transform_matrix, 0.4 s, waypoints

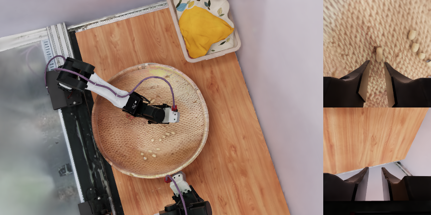R 390 -322 224, 42 20 -89, 88 17 45, 23. L 364 45 50, 62 -23 -75, -38 -93 -3, 27. Camera 282 -125 1493, 6 14 -99, 96 -28 2
right matrix: -0.239 0.877 0.417 0.390 0.966 0.169 0.197 -0.322 0.102 0.450 -0.887 0.224; gripper: 0.023
left matrix: 0.685 -0.376 0.624 0.364 -0.302 -0.926 -0.226 0.045 0.663 -0.033 -0.748 0.050; gripper: 0.027

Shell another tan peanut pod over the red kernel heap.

right matrix: -0.239 0.876 0.418 0.390 0.966 0.169 0.197 -0.322 0.101 0.451 -0.887 0.224
left matrix: 0.660 -0.399 0.636 0.368 -0.293 -0.917 -0.271 0.040 0.692 -0.007 -0.722 0.056
